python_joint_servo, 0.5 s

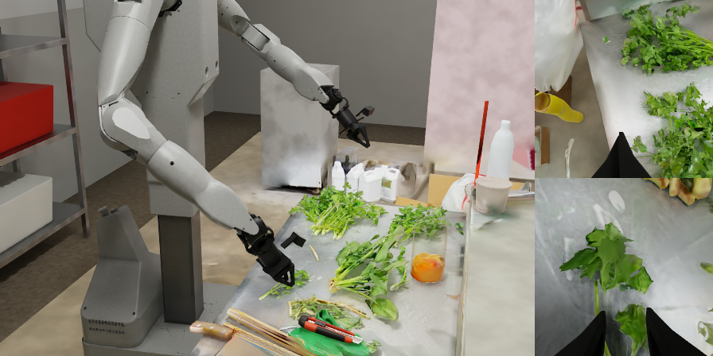R joints 2 -40 23 63 -13 -12 31, 461 -425 22, 42 32 -85, 61 -79 0, 31. L joints 33 51 -66 -86 65 20 -13, 640 233 234, 66 -26 -70, -38 -92 -1, 0. Torso joints -144. Base. Head -17 66. Camera 698 -1954 893, -18 92 -34, 98 19 0
right.servo_j([0.034, -0.704, 0.398, 1.096, -0.223, -0.206, 0.547])
right.gripper.move(0.031)
left.servo_j([0.584, 0.883, -1.152, -1.506, 1.143, 0.354, -0.223])
left.gripper.move(0.000)
torso.move(-0.144)
base.move(0.000, 0.000, 0.000)
head.move(-0.295, 1.153)

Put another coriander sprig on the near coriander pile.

right.servo_j([0.031, -0.699, 0.401, 1.082, -0.219, -0.203, 0.547])
right.gripper.move(0.032)
